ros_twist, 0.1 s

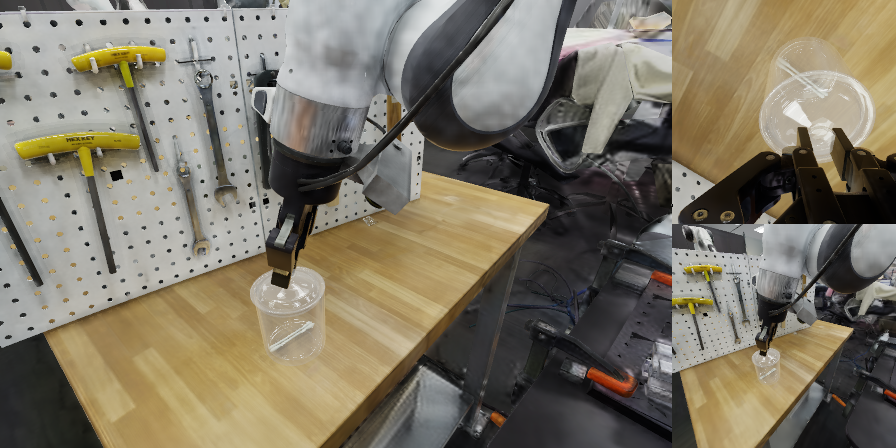R 438 334 125, 21 16 -97, -61 79 0, 20. Camera 116 529 395, 66 -57 -49, -66 -75 -3

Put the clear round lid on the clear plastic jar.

twist: {linear: {x: 0.000, y: 0.000, z: 0.000}, angular: {x: 0.00, y: 0.00, z: 0.00}}
gripper: {position: 0.005}
